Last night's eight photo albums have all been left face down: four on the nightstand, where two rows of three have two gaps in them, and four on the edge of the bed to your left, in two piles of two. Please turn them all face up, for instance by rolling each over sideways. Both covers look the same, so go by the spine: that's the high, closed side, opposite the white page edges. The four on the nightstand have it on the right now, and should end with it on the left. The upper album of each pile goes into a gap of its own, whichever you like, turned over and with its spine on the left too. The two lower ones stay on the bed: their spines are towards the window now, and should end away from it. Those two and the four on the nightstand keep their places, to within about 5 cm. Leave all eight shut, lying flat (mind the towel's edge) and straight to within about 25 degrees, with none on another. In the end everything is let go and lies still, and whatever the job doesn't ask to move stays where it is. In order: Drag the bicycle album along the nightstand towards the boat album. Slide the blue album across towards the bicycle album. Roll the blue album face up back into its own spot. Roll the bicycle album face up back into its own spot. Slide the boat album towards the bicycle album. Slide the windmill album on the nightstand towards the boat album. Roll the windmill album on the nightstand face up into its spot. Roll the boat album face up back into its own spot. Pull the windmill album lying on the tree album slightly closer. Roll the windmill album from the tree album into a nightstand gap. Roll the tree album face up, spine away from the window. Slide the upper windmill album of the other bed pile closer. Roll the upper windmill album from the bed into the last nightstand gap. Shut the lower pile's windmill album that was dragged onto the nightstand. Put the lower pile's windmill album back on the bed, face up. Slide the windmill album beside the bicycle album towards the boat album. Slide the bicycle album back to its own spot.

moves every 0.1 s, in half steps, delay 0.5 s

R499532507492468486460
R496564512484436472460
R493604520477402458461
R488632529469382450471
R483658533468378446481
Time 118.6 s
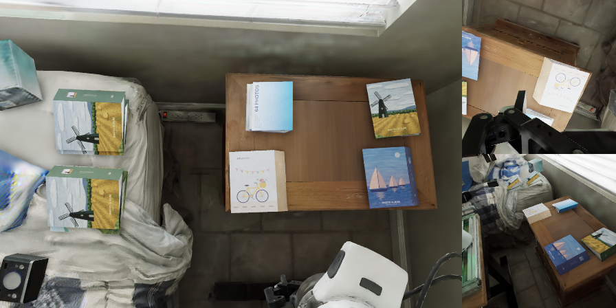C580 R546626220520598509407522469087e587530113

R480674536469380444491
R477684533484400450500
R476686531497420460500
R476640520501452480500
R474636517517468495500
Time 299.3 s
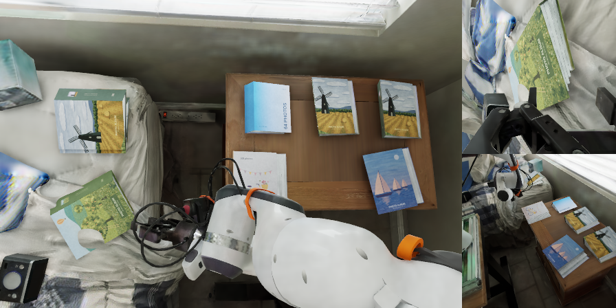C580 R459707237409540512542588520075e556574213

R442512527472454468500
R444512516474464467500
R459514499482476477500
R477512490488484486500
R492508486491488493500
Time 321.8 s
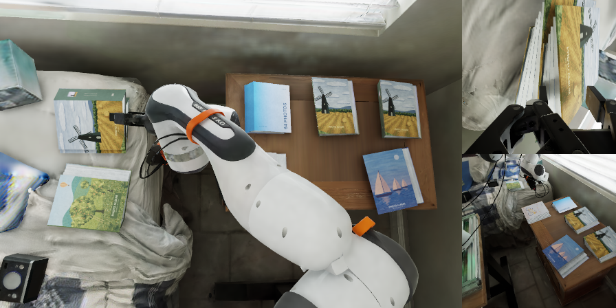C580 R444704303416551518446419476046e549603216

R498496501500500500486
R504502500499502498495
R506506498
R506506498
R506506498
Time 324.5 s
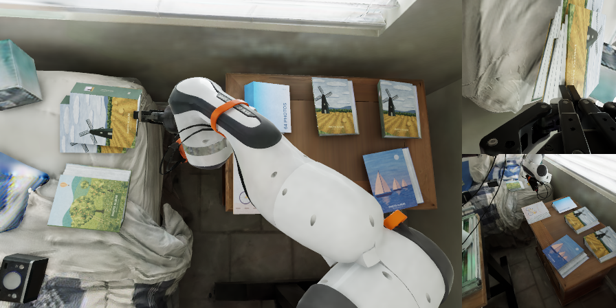C580 R456703305417553519444420479005e555596219

R508498488501496504540
R514496486501496504540
R518498486501496504540
R517490493504496505540
R502490499505496507540
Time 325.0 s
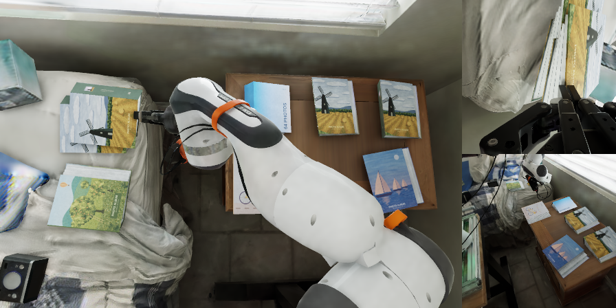C580 R456703304417552519445420478005e556596219

R486490503507496506540
R457490511507496508540
R433494516507496508535
R413494524507496508526
R403496532507498508517
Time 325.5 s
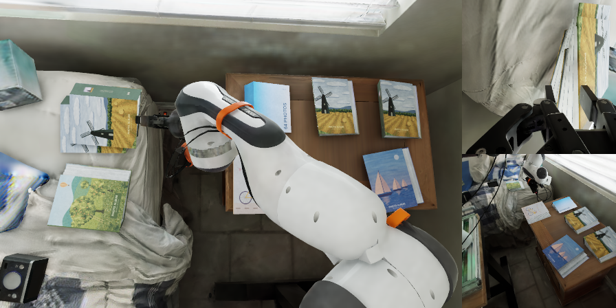C580 R460708302418554518443420480043e556596219

R411498536507498506508
R420502538506498504500
R443498536504500505500
R463494532504500505500
R477488529505500507500
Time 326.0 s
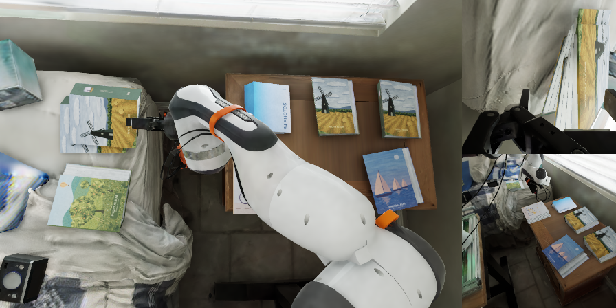C580 R453709301417553517444420479088e553600218

R485484527505500507500
R486482525504498505500
R485480521504498505500
R484482515504498505500
R486488508
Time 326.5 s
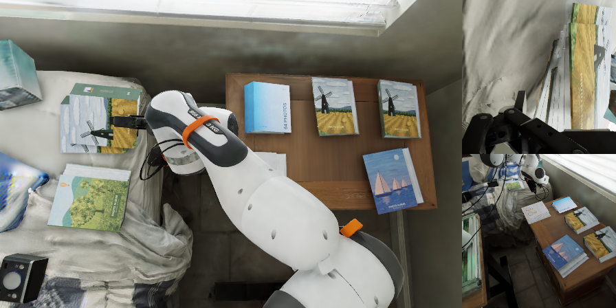C580 R444711303417553517444420479087e547609215

R492494501
hold
hold
hold
hold
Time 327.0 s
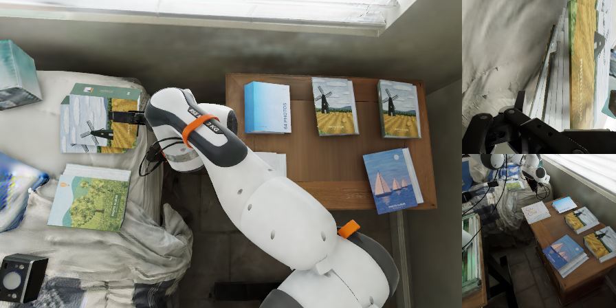C580 R443709306416551518446419477087e546611215

hold
hold
R506494498497502497460
R507488497492506497460
R511474496492506497460
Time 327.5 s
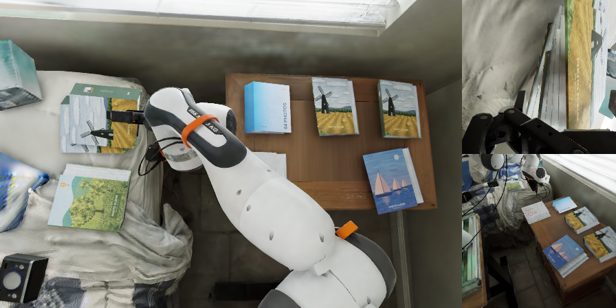C580 R443709306416551518446419477087e546612214

R515460494494504496460
R512436491496502495460
R508416488496502495460
R491394484496502495460
R477382479496502495460
R520400492470522501460
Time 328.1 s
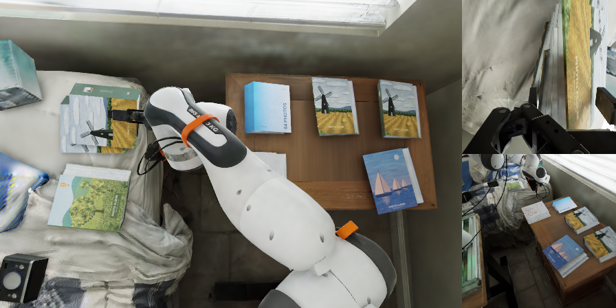C580 R443708306416551518446418479056e546610214

R567424506443542508464
R637448519425554511470
R686454525419560513472
R713454510426554510472
R721450487433546505472
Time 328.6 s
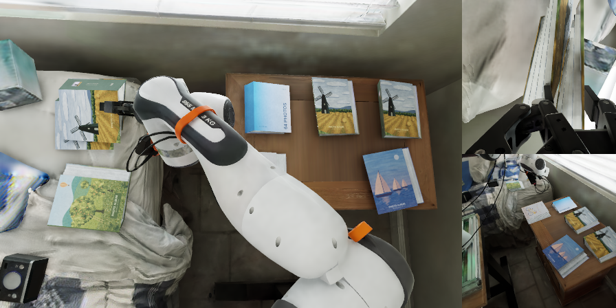C580 R438691307414549517449416482031e548599215

R715452455429546507490
R705454431426550508490
R697458411413560515490
R692458398406570523490
R683458392399582532490
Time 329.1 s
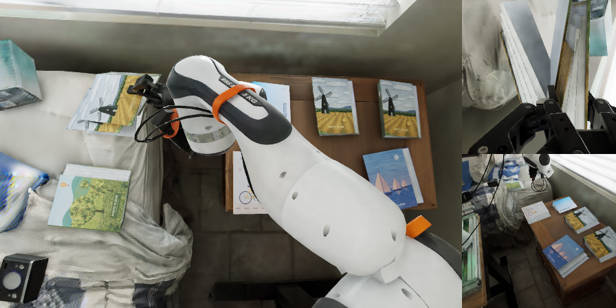C580 R466687315418552523457417535028e559584217

R678456390398588536490
R670454387399594544490
R665456385403598547490
R661456384407602552490
R657458386412604555490
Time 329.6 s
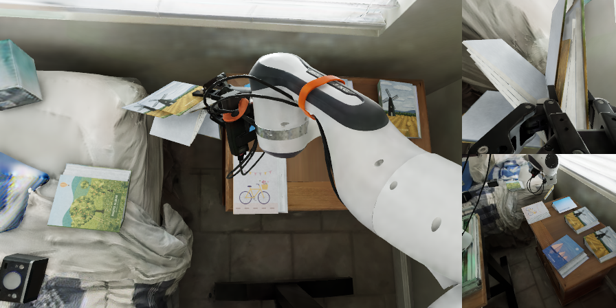C580 R503687308423559526488447584028e576567215

R653458387420608560490
R653460392427612559490
R653470392434616561490
R653476392438618561490
R643486395445620561490
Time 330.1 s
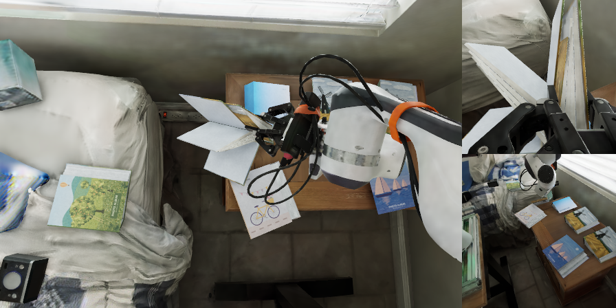C580 R535687294427557538552510585028e590553208

R637492400449622561490
R626502411450620563490
R618512418451620565490
R602516431455612565490
R585520443458606566490
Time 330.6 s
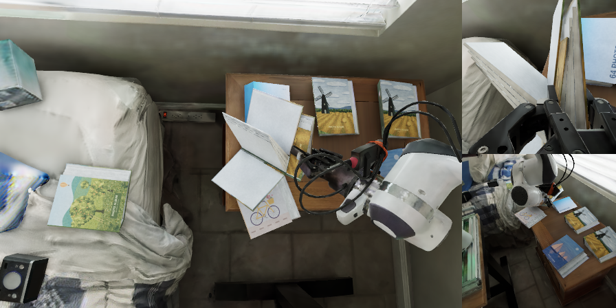C580 R565688278444555562578561516028e600545199

R561520452465590559490
R554528451465578553490
R545530452470556533490
R538530450475536519490
R533532448478524509490
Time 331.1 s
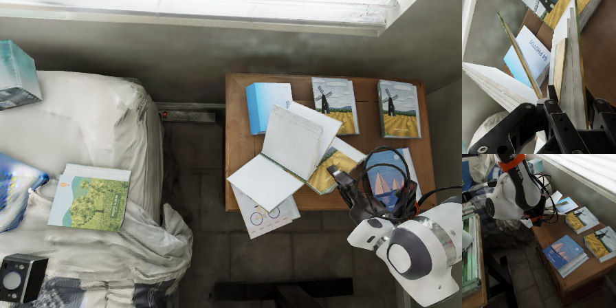C580 R586694268472560575533580449028e607543195

R532534446479518502490
R532534446478516500490
R532534446480516499490
R532534446480516499490
R532534444480516499490
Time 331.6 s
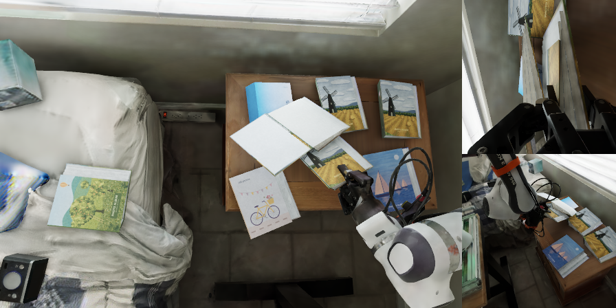C580 R589693268478559578500580439030e609543194

R532528455480514499534
R533520463480514499534
R534526456480514499534
R527528455482512498527
R517536450487508499518
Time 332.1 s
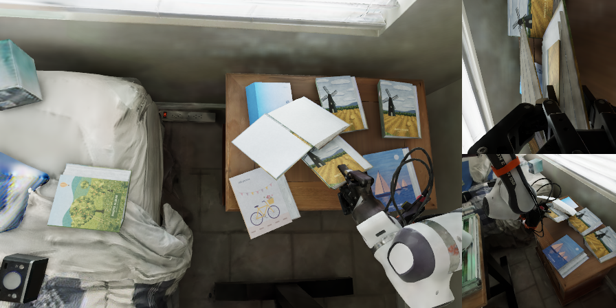C580 R589693269478559578499579439030e609543194

R509546442488506498509
R505554436490504497500
R502558435492502497500e519528525
R500554440496500495500e516528524
R498548447498498494500
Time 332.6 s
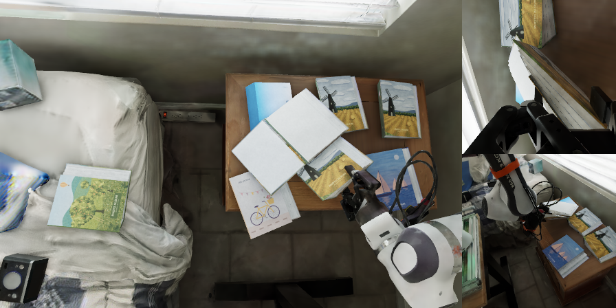C580 R593696266482563576495576436064e611544194

R493534449498496494500
R490522448498496494500
R490508442498494494500
R491496439498494494500
R493470434498494494500
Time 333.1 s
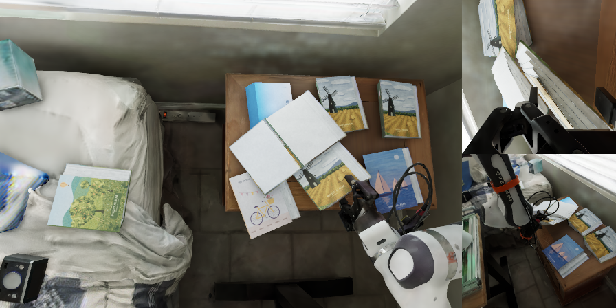C580 R596705259483565574492574434064e614548198

R496448431500494494500
R496446441500494494500
R499448453501496493500
R497460465500496496500
R494470468
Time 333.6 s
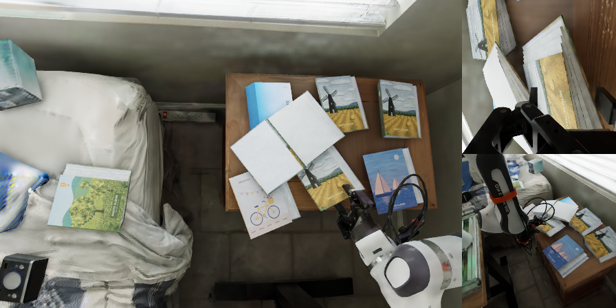C580 R596709253483566574491573433064e616550199

R493478471
R491482471
R492484475
R493486483
R497490493
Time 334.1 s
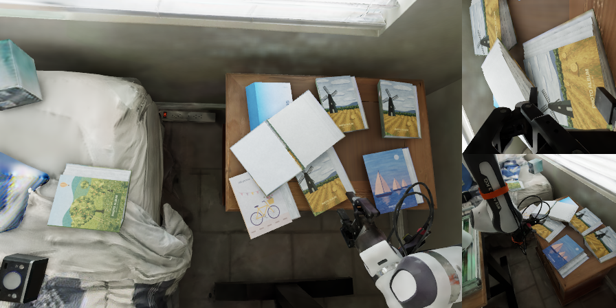C580 R596704249484565574493574433064e614546195

R499496498
hold
R501506502
R501508502
R501508502
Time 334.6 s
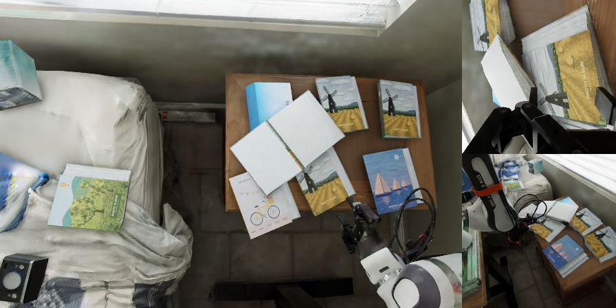C580 R595702246483566574494574433064e614544193

R501508502
R501508502
R501508502
R501508502
R501508502
R501508502
R500508500
R500506500
R500504500
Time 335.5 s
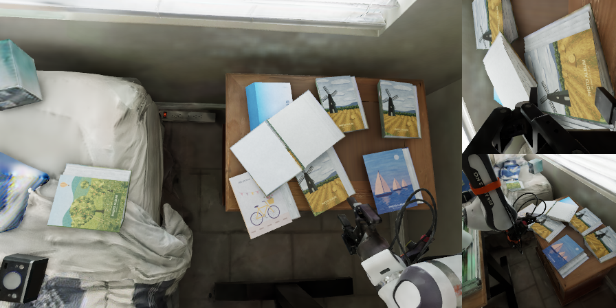C580 R595701246483565574495574433064e613543192

hold
hold
hold
hold
R490494502506474478467
R479490506511446457467
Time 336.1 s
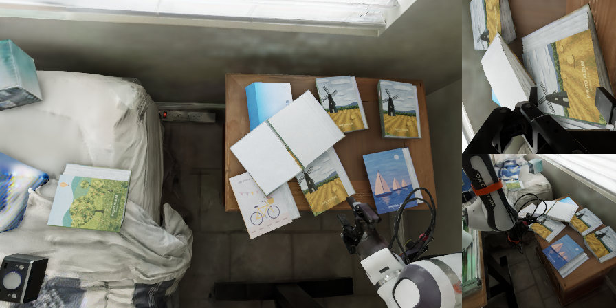C580 R595702246483566573495574433064e614544193

R466486511518420437470
R458482514524402426480
R455478518529394417490
R455474518535392415500
R455474518539390414500
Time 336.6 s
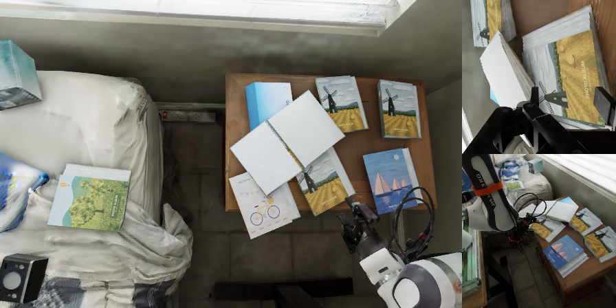C580 R594702246481566573507575434052e613544193

R455474516541390415500
R455476516543392414500
R455480516546392415500
R452484515550392415500
R450486516551392417500
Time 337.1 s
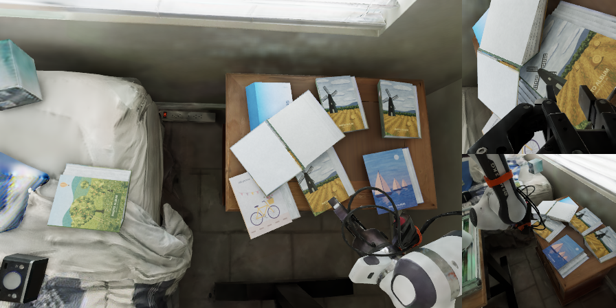C580 R586702248468566568576561476031e607544195

R450492516554394418500
R450496516554394418500
R448502514555394418500
R446508515555394418500
R442516517555396418500
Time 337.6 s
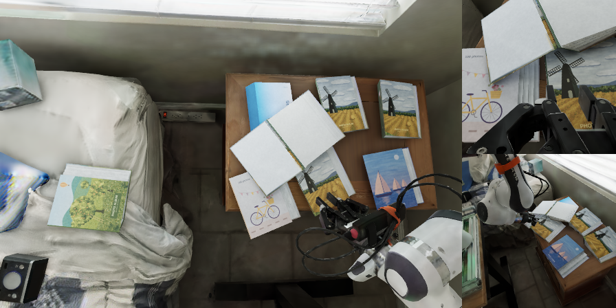C580 R578701251459567561587508549031e598543197

R440524517555396416500
R441530519552404419500
R443534519551410422500
R451534517544424431500
R459534516536436440500
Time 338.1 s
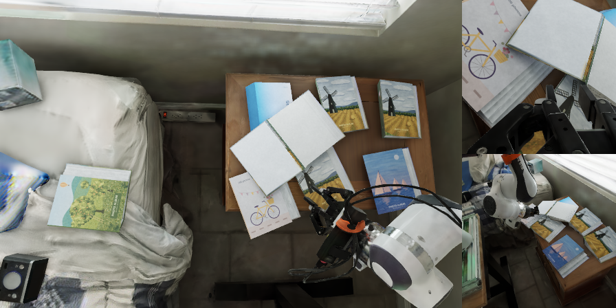C580 R569701254455569556525450583031e589544198

R477524513523460461500
R491516510513480478500
R501508508506494489500
R507502508504500494500
R507500506502502495500
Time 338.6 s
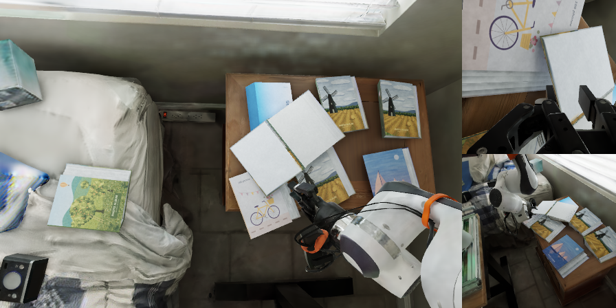C580 R559706257457573552454432557031e579546201

R504498505
hold
hold
hold
hold
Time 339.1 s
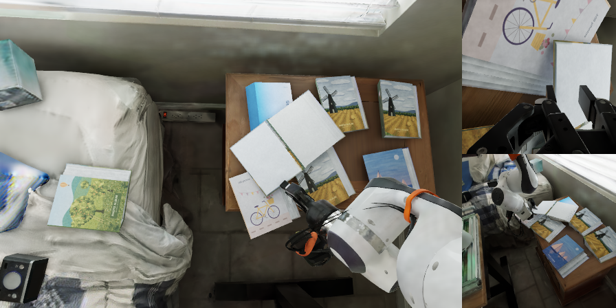C580 R558708258458574552442434548031e574548202

hold
hold
hold
hold
hold
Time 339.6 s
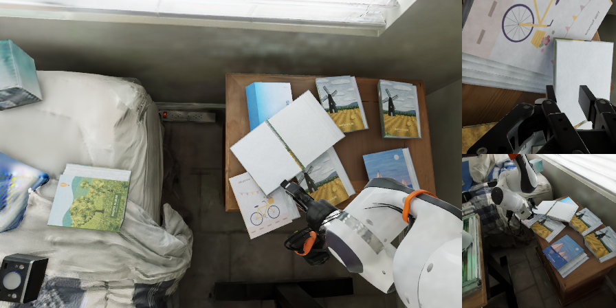C580 R558708258459575552442435548031e573548201

hold
R489516511
R480534521
R474546526
R468554528
R472546517
R480534510
R489522504
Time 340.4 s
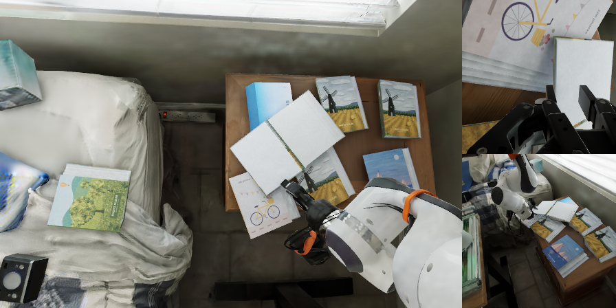C580 R558708260460575553442434548031e572549202

R492512501
R494508500
R493506499
R496504500
R497502499
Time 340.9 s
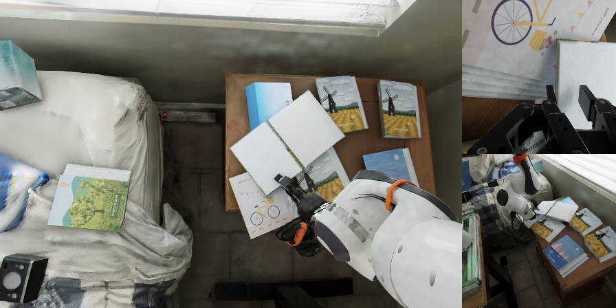C580 R555714263460575553442435548031e570554206

hold
hold
hold
hold
R496490506498508505500
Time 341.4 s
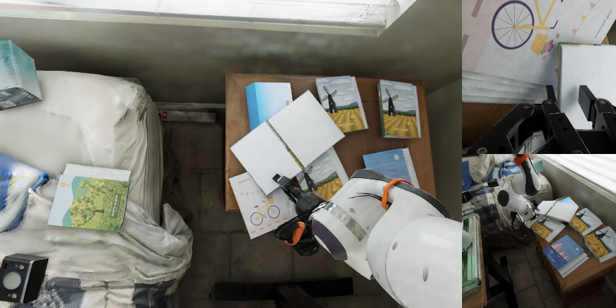C580 R554715263460575552442435548031e570555207

R490482508494514511500
R488470507488524518500
R489458504484530524500
R495442504479538528500
R497428503475542529500
R504416505472548533500
R510410503471550535500
R520410503469554540500
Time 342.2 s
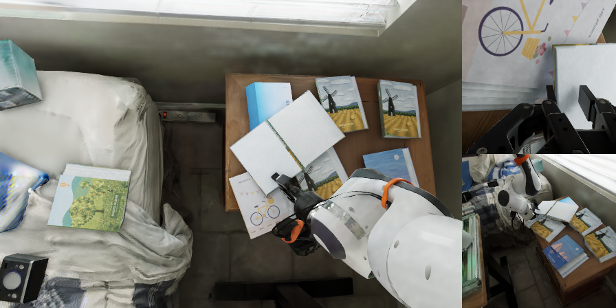C580 R552714264459574553450433555031e571554206

R529412502468556543500
R538418504465560546500
R545424506462564550500
R548434507459570553500
R551442508458574556500
